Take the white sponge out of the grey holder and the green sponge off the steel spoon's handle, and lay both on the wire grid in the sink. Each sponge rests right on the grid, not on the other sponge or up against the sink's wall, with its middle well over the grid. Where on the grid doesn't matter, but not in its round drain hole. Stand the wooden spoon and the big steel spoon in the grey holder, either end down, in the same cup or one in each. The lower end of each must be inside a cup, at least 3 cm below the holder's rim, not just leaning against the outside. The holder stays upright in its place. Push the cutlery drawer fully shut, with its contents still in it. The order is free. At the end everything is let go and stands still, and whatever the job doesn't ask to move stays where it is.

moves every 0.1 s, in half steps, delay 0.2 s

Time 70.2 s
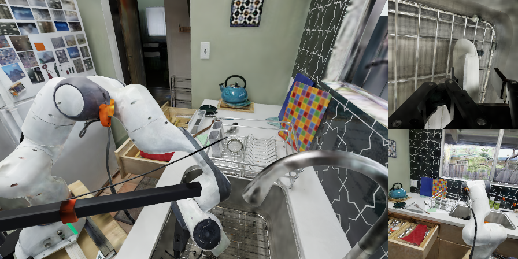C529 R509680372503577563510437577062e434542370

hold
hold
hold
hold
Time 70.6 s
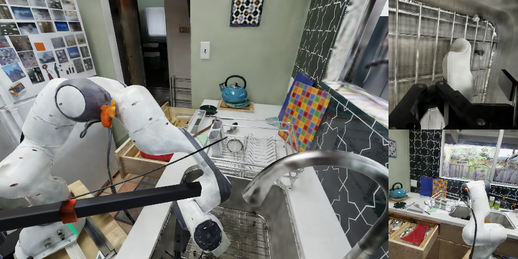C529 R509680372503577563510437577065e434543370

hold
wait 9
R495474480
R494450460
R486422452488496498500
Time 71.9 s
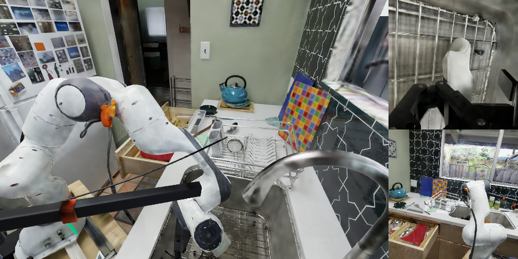C529 R509679372503577563509437577065e433542370

R476402453476490497500
R460396490460484498523
R451400524448482496523
R440388554446484504520
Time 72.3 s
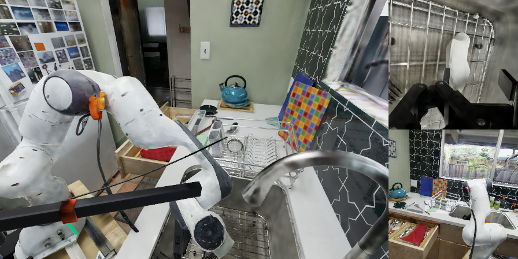C529 R508666364501584554503446584073e424533371

R430372567450490512510
R430356557465500521500
R435346540477508527500
R439340528487516533500
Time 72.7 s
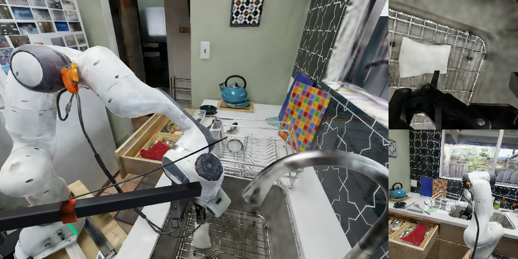C529 R500647376491594534500466594088e408522373

R443340522491520536500
R460348542489528534500
R472358561485532533500
R492390596475538523500
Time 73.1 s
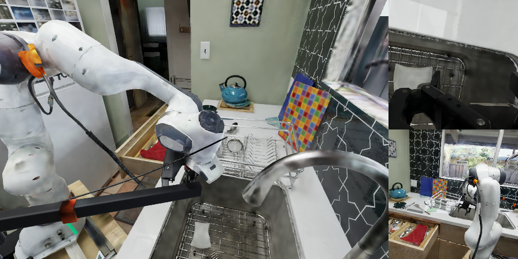C529 R490623383477591535516468593088e395516369

R505418620466544513500
R519454639460546502500
R530478649458548494500
R544496650457548486500
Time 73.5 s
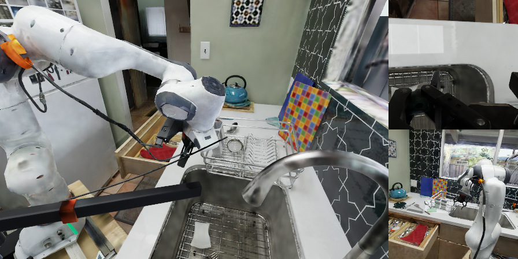C529 R488611399476592531534478591088e390514368

R550504648457550482500
R556506648457550478500
R562508650455550478500
R568508654457550478500
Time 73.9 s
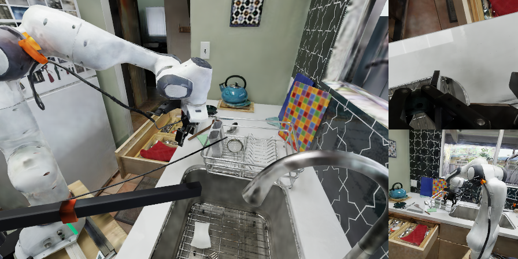C529 R490610424487598518554492584088e390515374

R572510659457550478500
R580516659457550474500
R584520659457550474500
R590530645459550470500
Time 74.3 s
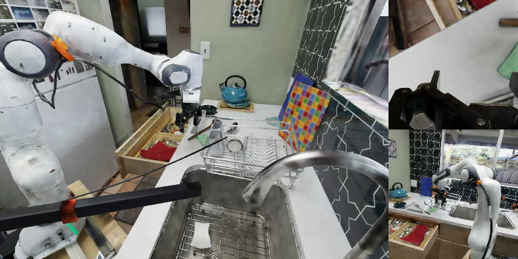C529 R495611450500600498575501566088e396520388

R595536632461550465500
R594538605465544467500
R589536581471538469500
R572522549479526477500
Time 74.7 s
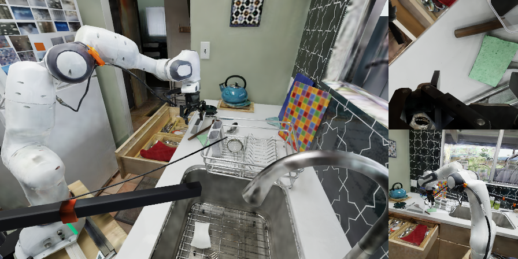C529 R502615467509598483587501550088e402529403

R555510526485516483500
R540498510490508488500
R528492505494506492500
R522492503494504494500
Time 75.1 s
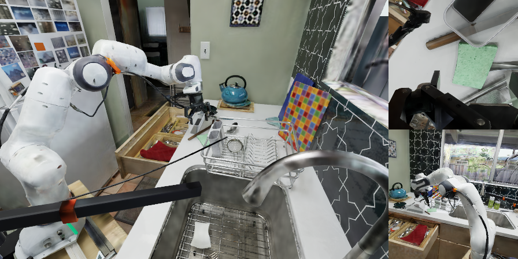C529 R508618472515596474591497541088e407538412

R518496503496504494500
R516502505496502496500
R512506504
R508506502
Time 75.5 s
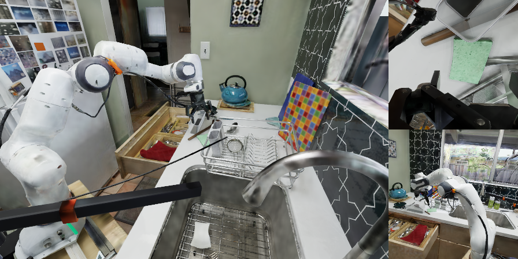C529 R510617473516595473592496540088e408540414

R506502500
hold
R500496498
hold
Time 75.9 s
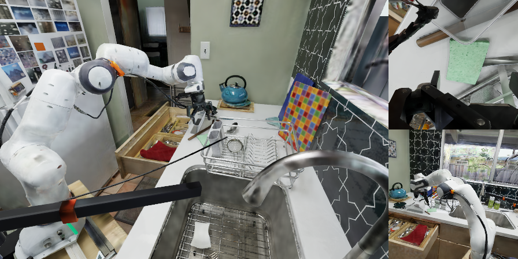C529 R511618473517594471592496540088e409541415

R496498500
R494500500
R494500500
R494500500
R494500500
R496500500
R496500500
hold
